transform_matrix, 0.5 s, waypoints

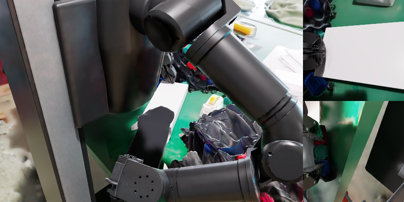R 0 -90 26, 53 45 -72, -49 85 17, 50. L 447 178 53, 34 -17 -93, -47 82 -32, 0. Camera -402 -561 716, 57 59 -57, 72 -70 0
right matrix: -0.690 -0.491 0.533 0.000 -0.260 0.854 0.450 -0.090 -0.676 0.172 -0.717 0.026; gripper: 0.050
left matrix: -0.817 -0.466 0.338 0.447 -0.541 0.824 -0.172 0.178 -0.198 -0.323 -0.925 0.053; gripper: 0.000

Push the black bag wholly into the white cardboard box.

right matrix: -0.681 -0.490 0.544 0.015 -0.252 0.854 0.454 -0.081 -0.687 0.172 -0.706 0.036
left matrix: -0.822 -0.469 0.323 0.443 -0.538 0.825 -0.172 0.177 -0.186 -0.315 -0.931 0.048
